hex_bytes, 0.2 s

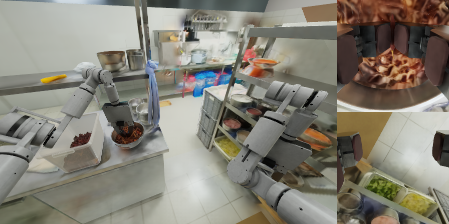R 452 623 304, 1 100 1, -75 0 67, 101. L -308 624 587, 0 100 7, -100 0 -4, 18. Base. Camera 683, 0 58 82, 100 1 0

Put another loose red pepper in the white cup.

80080080080080080000080A7FB824801809804E03800800800
